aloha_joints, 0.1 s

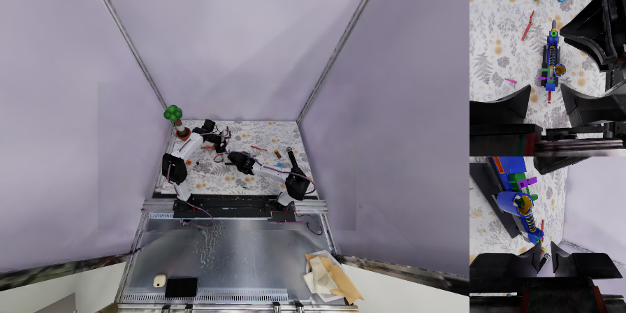R joints 56 91 62 -19 38 -46, 313 -58 162, 82 11 -57, 58 -11 81, 24. L joints -22 104 91 -48 44 51, 357 61 179, 7 -78 -62, -100 -9 -1, 68. Camera -175 -4 972, 50 0 -87, 1 -100 0
[-0.378, 1.813, 1.588, -0.832, 0.772, 0.887, 0.78, 0.985, 1.583, 1.088, -0.335, 0.664, -0.800, 0.28]

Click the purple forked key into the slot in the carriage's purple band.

[-0.354, 1.893, 1.550, -0.798, 0.876, 1.051, 0.78, 0.985, 1.583, 1.088, -0.335, 0.664, -0.800, 0.26]
